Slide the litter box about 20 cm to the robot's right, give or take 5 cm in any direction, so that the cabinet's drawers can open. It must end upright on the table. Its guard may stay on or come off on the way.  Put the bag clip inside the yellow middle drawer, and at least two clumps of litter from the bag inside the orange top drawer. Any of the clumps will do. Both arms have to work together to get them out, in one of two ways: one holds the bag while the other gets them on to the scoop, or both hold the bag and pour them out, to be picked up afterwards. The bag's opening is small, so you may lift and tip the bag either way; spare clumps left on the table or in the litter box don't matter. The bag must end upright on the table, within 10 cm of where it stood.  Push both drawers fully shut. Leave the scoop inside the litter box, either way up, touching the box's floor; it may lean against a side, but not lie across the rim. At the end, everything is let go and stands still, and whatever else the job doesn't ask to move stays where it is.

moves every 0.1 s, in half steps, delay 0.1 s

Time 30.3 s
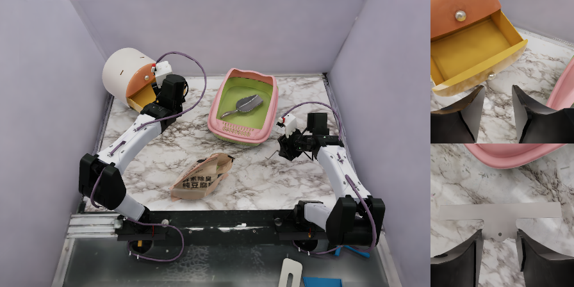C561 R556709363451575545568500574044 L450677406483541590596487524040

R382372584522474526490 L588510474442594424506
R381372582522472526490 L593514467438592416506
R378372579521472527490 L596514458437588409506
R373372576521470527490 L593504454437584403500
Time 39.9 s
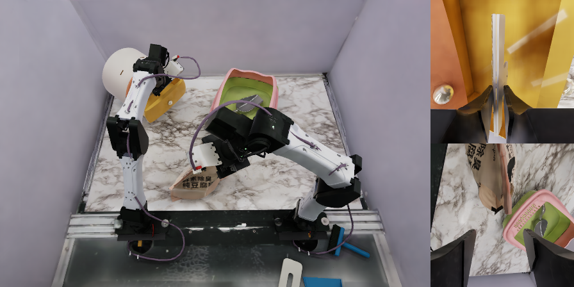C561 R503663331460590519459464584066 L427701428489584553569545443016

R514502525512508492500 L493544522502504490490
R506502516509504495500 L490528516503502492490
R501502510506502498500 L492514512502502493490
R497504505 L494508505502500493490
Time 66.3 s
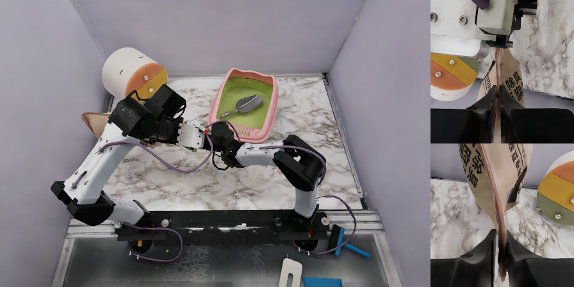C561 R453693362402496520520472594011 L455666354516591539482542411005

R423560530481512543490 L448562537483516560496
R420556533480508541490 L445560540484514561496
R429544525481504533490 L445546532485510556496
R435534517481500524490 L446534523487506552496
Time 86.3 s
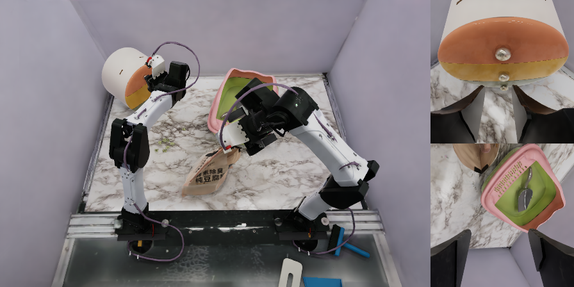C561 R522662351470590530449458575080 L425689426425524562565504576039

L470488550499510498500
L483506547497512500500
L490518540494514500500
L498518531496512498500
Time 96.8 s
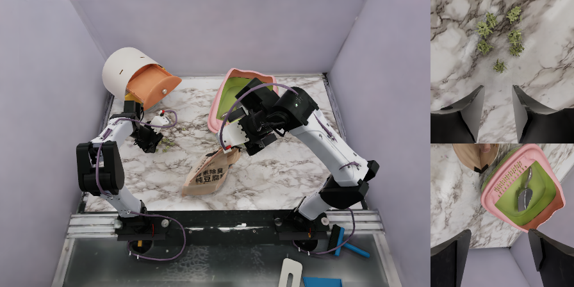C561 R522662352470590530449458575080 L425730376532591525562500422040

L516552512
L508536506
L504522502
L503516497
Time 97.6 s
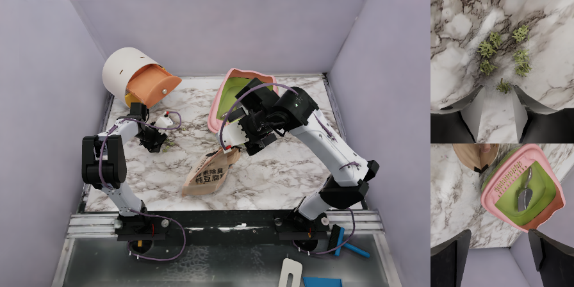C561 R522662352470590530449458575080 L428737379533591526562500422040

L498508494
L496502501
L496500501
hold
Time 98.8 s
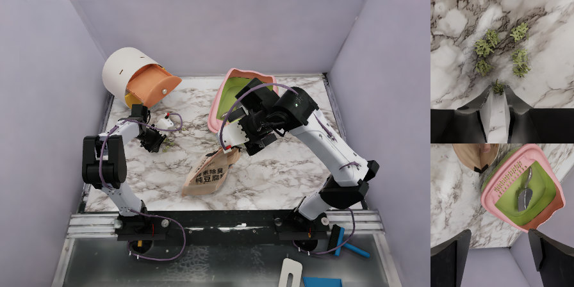C561 R522662352470590530449458575080 L427738378531591526563501423018

L500500500500500500484
L500500500500500500484
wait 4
L496478495
L491458492
L500412479502498499490
L510368472507496496490
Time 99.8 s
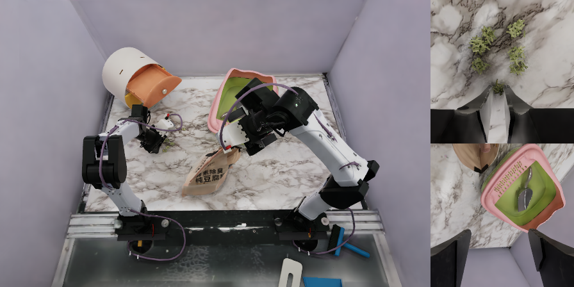C561 R522662352470590530449458575080 L427737375531592522563497423018

L530324471517490496490
L543308468520484493490
L531314487516480491490
L505324509511478491490
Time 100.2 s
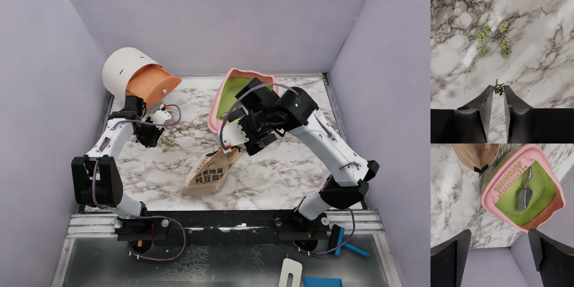C561 R522662352470590530449458575080 L431714374532589533566505425018

L467344547508474491490
L446362569506474492490
L440390592505474490490
L446406605505478488490
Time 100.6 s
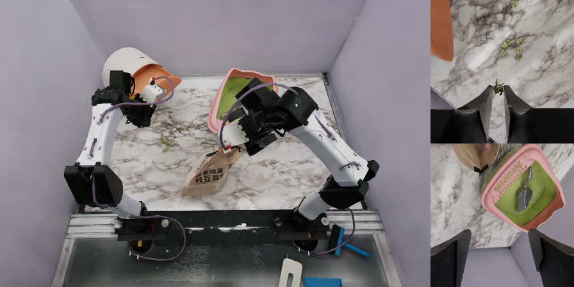C561 R522662352470590530449458575080 L425686386529583547575511435018

L462422624510478484490
L471434637514478483490
L488462632512480484490
L498486626511482485490
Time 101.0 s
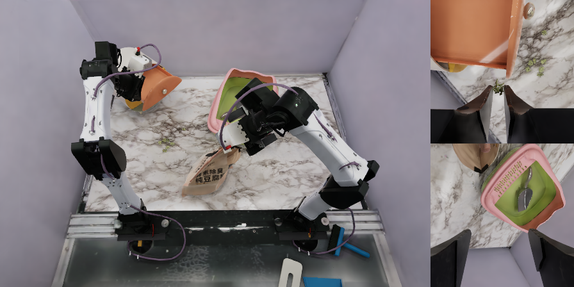C561 R522662352470590530449458575080 L419676409527578556582512444018

L519522595504488486490
L532540573501492489490
L541550557499496493490
L548542564505498496490
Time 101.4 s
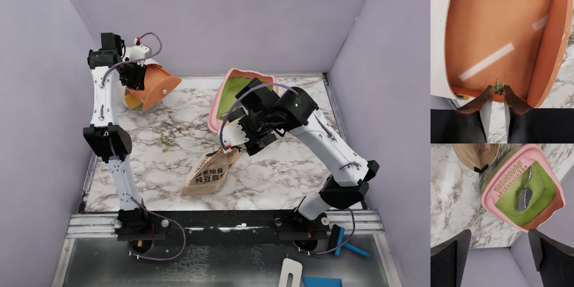C561 R522662352470590530449458575080 L420683420527579555586506449018

L538534562509498498490
L526526557510496499490
L508502543511496501490
L499486533513496502490
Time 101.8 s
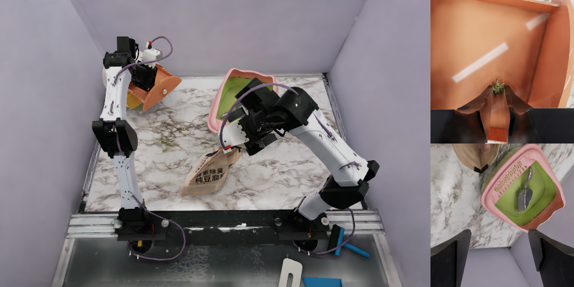C561 R522662352470590530449458575080 L426691427529579553585503448018

L500486524510496502518
L500486518508498501518
L500486516508498501516
L500486516508498501500
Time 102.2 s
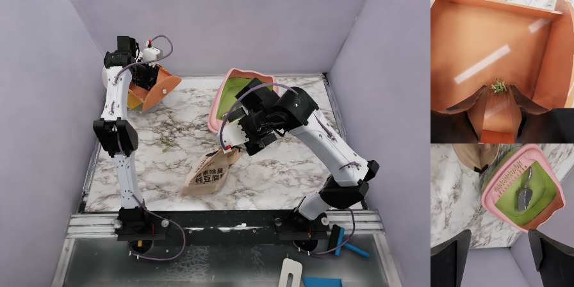C561 R522662352470590530449458575080 L426692428529579554586504449033

L501486513508498501500
L501486513508500501500
L501488510506500500500
L501490504
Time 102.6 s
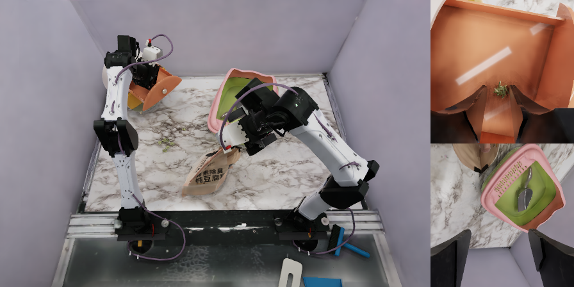C561 R522662352470590530449458575080 L426691430528578556586505449034

L501494502
L500504497
L499506496
L499506496
L499506496
L499506496
L499506496
L499506496
L499506496
L499506496
L499506496
L500506497
L500504497
L500504497
L499504498
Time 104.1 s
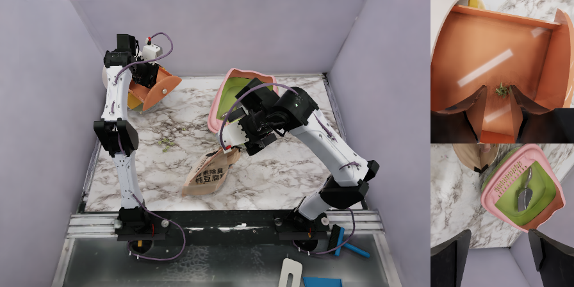C561 R522662352470590530449458575080 L427689430528577557586506449034

hold
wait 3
L491486489
L483472478503500500500
L465438451504500502500
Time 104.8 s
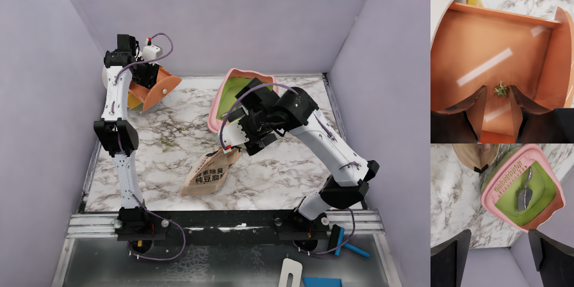C561 R522662352470590530449458575080 L427690429528578556586505449034

L453404427510500502500
L452376390512504505500
L464374359511506504500
L500414338504514505500
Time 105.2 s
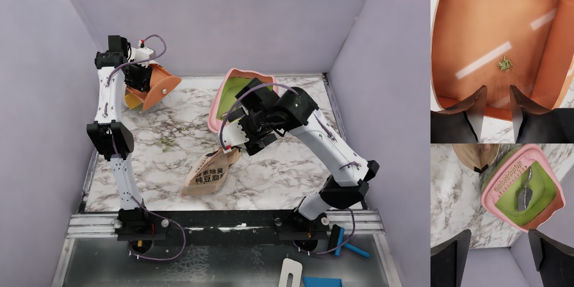C561 R522662352470590530449458575080 L420685420526580554587505451034

L527458333498518504500
L549512343493520504500
L559542361491520505500
L569562387495518507500
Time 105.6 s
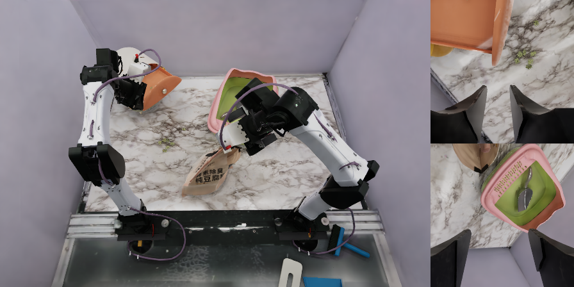C561 R522662352470590530449458575080 L423684389527585545584501446034

L567570407501516507500
L560588432502512509505
L550600451504508507505
L527612485504506507505
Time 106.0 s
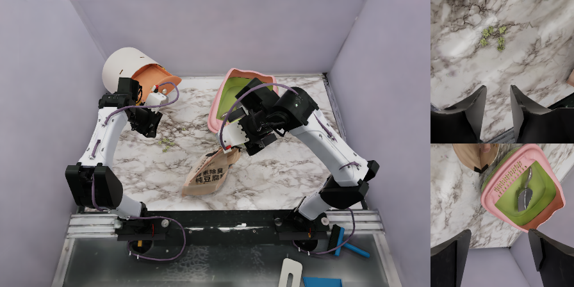C561 R522662352470590530449458575080 L433699372529590534578499438037

L509618508505504506500
L489600533507502505500
L483588547508504503500
L480564550510504502500
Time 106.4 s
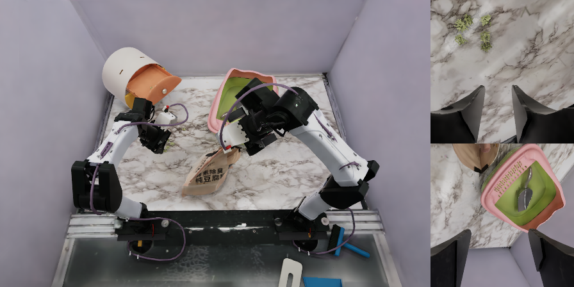C561 R522662352470590530449458575080 L435721368527593527576496435040

L481544543511506504500
L486518533513504502500
L494502527511504501500
L494496518508504501500
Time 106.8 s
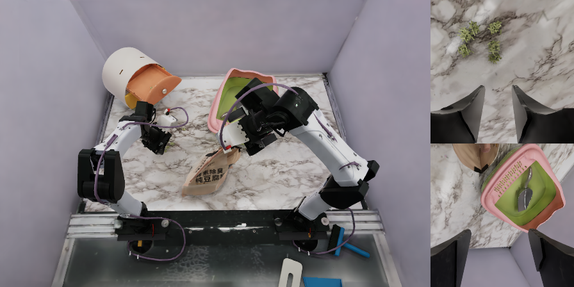C561 R522662352470590530449458575080 L433727372526592528576498434040

L495496512507502502500
L495496510
L495498510
L495498507
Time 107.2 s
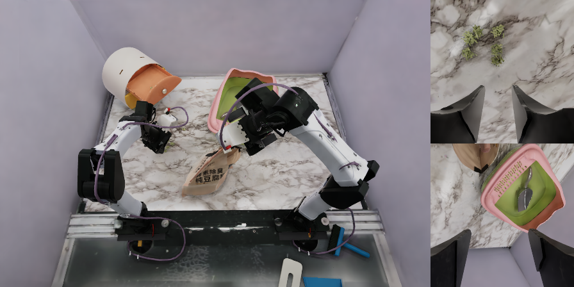C561 R522662352470590530449458575080 L433727373526592529575499434040

L495498504
L497498503
hold
hold
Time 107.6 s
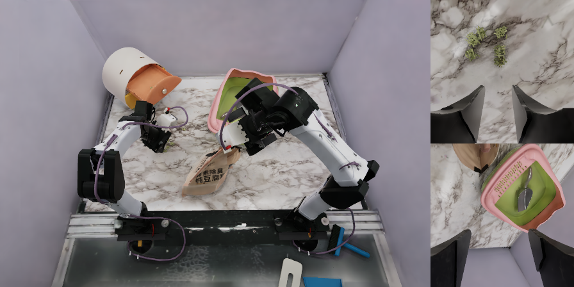C561 R522662352470590530449458575080 L433727373526592530575501434040

hold
L505514506
L513528512
L520548520
L523562523
L524558522
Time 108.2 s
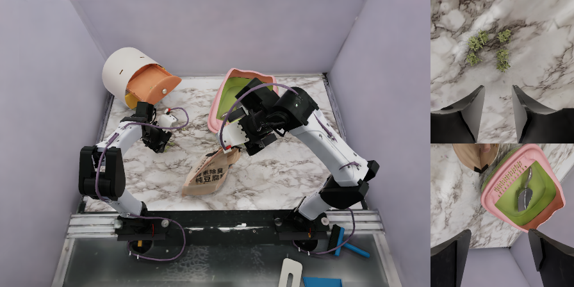C561 R522662352470590530449458575080 L433732375525592530575501434040

L524544522
L519524518
L515510514
L511504506
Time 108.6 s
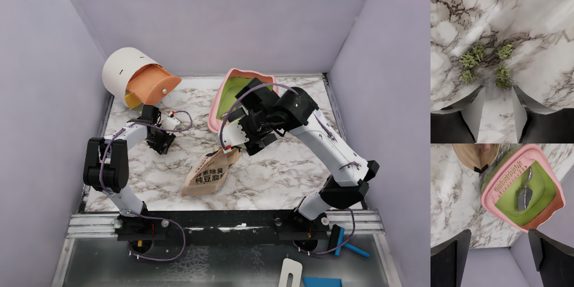C561 R522662352470590530449458575080 L435737377525592530574502433040

L510504502
L510504499
L510504496
L509504498
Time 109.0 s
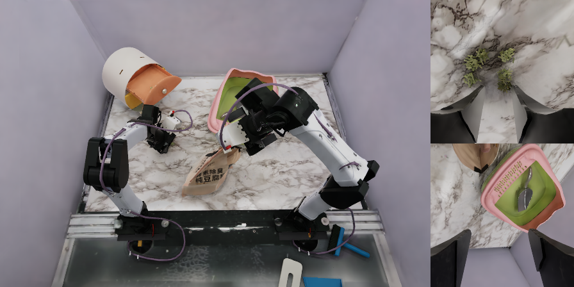C561 R522662352470590530449458575080 L435737378525591532575502434040

L506504498
L502502499
hold
hold
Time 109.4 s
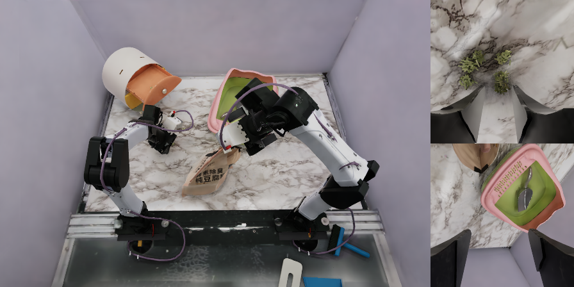C561 R522662352470590530449458575080 L436738378526592531575501434040

hold
L505500506
L511500512
L511500512
L507496515
L503490516504500499461
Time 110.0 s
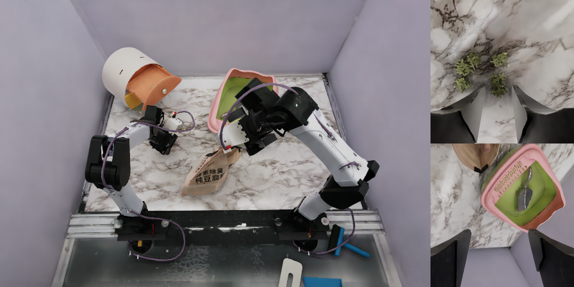C561 R522662352470590530449458575080 L437739377525592529575500434040

L503488516504500499461
L503490513503500497475
L503488513503500497484
L503490513503500497484
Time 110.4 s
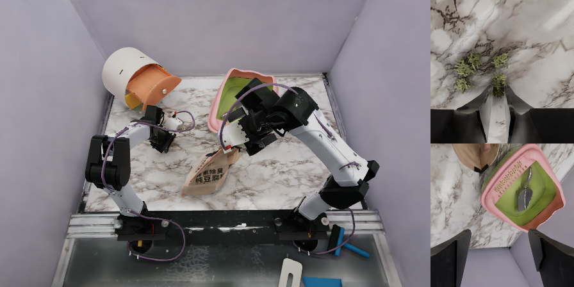C561 R522662352470590530449458575080 L437739378525592530575500434018

L504490510503502497484
L501494504
hold
hold
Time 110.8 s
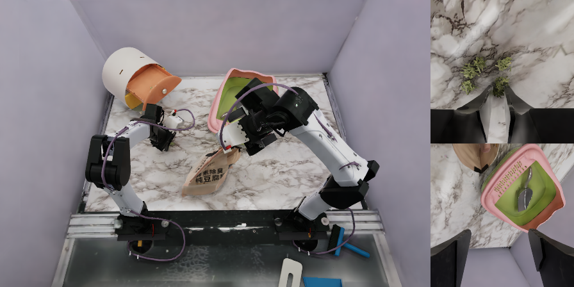C561 R523662352470590530449458575080 L437738379526592531575501434018

hold
L498480494
L494460490
L496418480502500499490
L495380470506500500490
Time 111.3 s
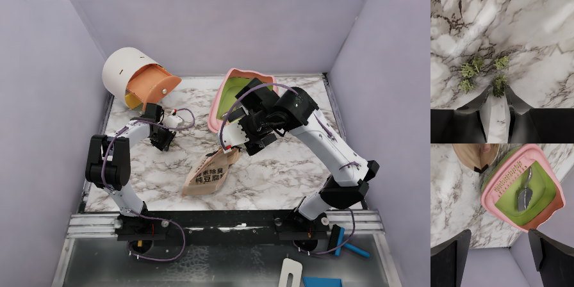C561 R523662352470590530449458575080 L437736378526592529575499434018

L501342465511496498490
L506324461513494497490
L492328470512490495490
L477340477506488495490
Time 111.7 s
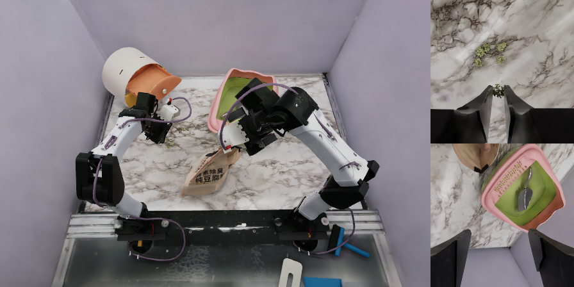C561 R523662352470590530449458575080 L438709378528587540576506436018

L454360505503488495490
L436374527503488495490
L426396559503488495490
L431420579502492496490
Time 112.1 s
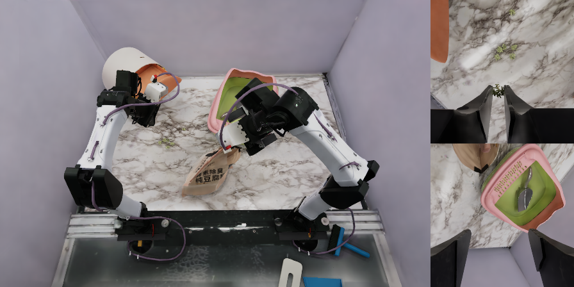C561 R523662352470590530449458575080 L431686383527582550581508442018

L445446601502496493490
L454458614506496492490
L464476624509496492490
L471488626509494492490
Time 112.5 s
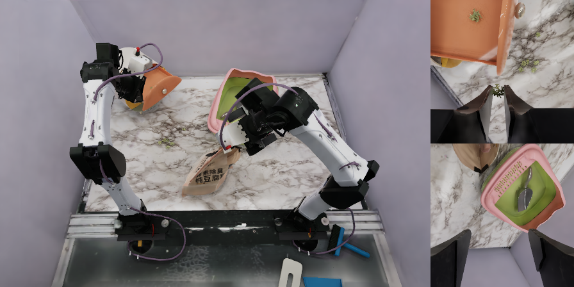C561 R523662352470590530449458575080 L421675403527579556584509447018

L492524600502496493490
L508554573492496494490
L520578541485496495490
L523574536486496496490
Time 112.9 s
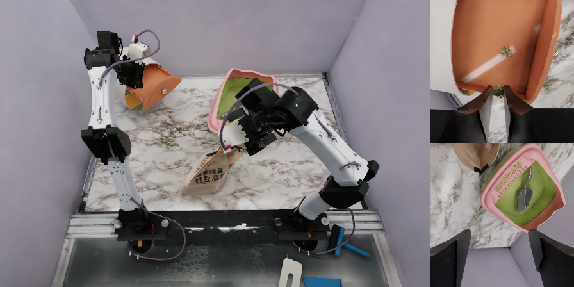C561 R523662352470590530449458575080 L419679419528577557585508448018

L525558531490498498490
L522546531494498500490
L511530525
L503510516
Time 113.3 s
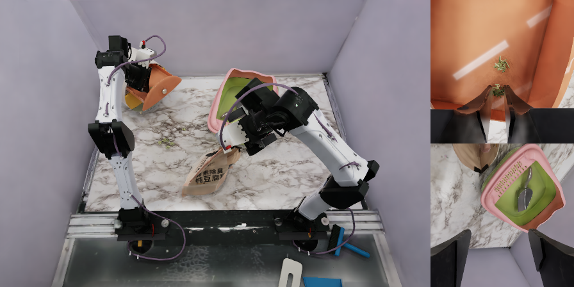C561 R523662352470590530449458575080 L422690423530581550585501448018

L498494513505496503518
L499492511505498503518
L498492510505498503516
L498494510505498503500
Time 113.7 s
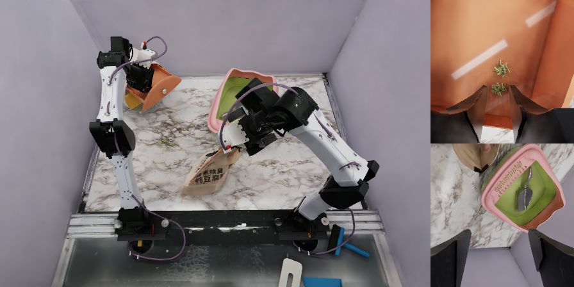C561 R523662352470590530449458575080 L422690423530581550585501448034

L498500507
L500500506
hold
hold
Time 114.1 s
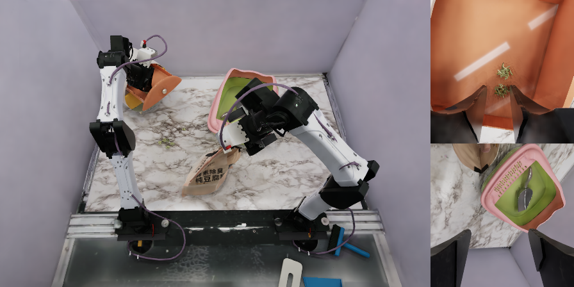C561 R523662352470590530449458575080 L422689425529580553586503449034

L499504496
L499502496
L499496496
L499492498
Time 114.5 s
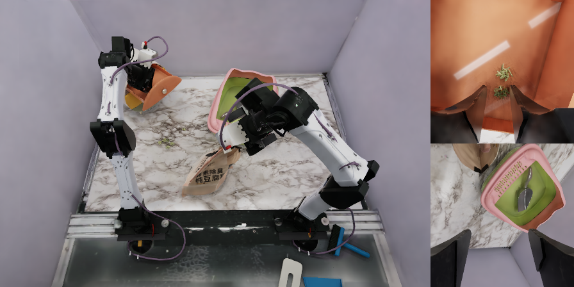C561 R523662352470590530449458575080 L422691425528581552586503449034

L499492498
L499492498
L499492498
L499492498
L499492498
L499492498
L499492498
L500492497
L496474490506500500500
L493456482508500501500
L485420468516500500500
L482394455520500501500
L508410440520474504500
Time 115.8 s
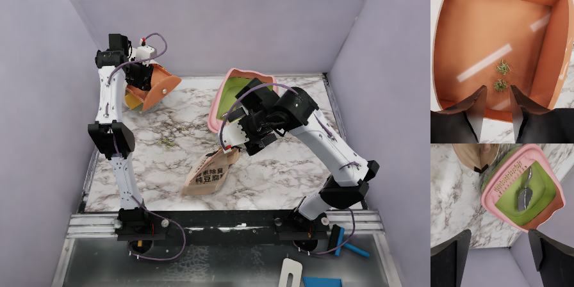C561 R523662352470590530449458575080 L422684423528578556586506449034

L536436432519448507500
L563472435524422503500
L581478462540408500500
L572488485555400490500
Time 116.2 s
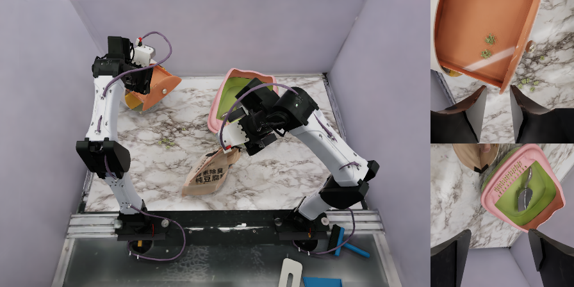C561 R523662352470590530449458575080 L431673406511573567595513471034

L551494495562394480500
L532504515566394482500
L525508526568396486500
L515522545564398497500
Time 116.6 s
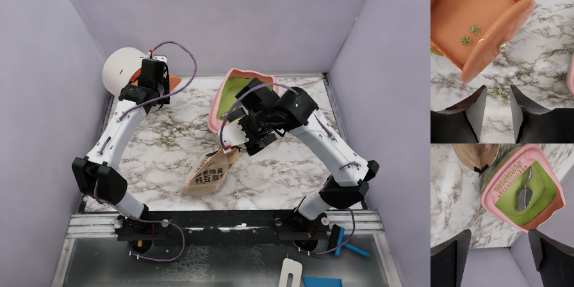C561 R523662352470590530449458575080 L442675400487558580599511508034

L506542550555400505500
L499564557546400513500
L495580552538404520500
L474554552533422516500
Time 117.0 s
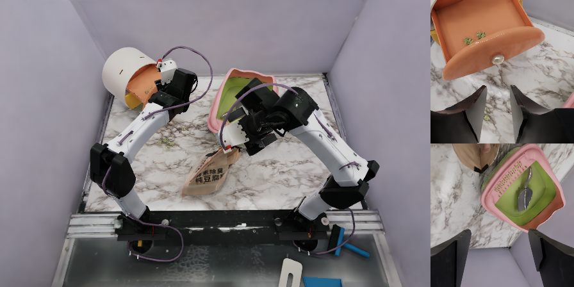C561 R523662352470590530449458575080 L448683408448538577584506554034

L450528543527440516500
L424506540520460514500
L415494545513474512500
L410502555508482512500
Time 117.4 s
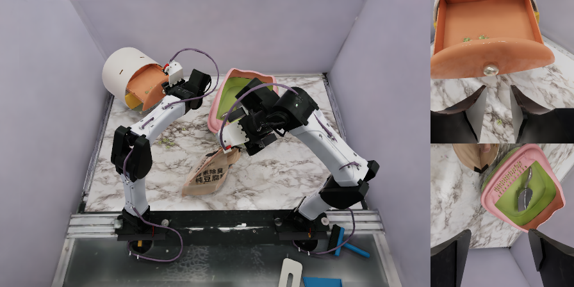C561 R523662352470590530449458575080 L445686413434530569572501569034

L415510561502490511500
L423520564498494513500
L427530569494498511500
L429538570491500511500
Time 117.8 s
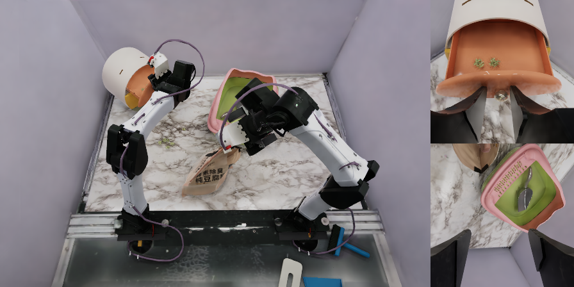C561 R523662352470590530449458575080 L432682421429525566568498574034

L433536572491502508500
L443528566492502507500
L452526558492504507500
L464526547494504505500
